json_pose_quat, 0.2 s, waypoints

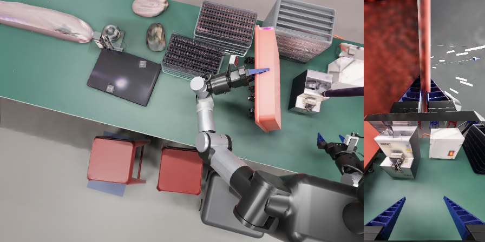R 331 -216 85, 78 13 -61, 15 -99 -1, 103. L 466 226 338, 42 -82 40, -7 41 91, 12. Camera 59 473 1166, 15 4 -99, 24 -97 0
{"right": {"position": [0.331, -0.216, 0.085], "rotation": [0.038, -0.895, -0.065, -0.440], "gripper": 0.103}, "left": {"position": [0.466, 0.226, 0.338], "rotation": [0.822, 0.525, 0.162, 0.148], "gripper": 0.012}}

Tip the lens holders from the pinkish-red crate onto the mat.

{"left": {"position": [0.465, 0.226, 0.341], "rotation": [0.824, 0.523, 0.158, 0.147], "gripper": 0.000}}
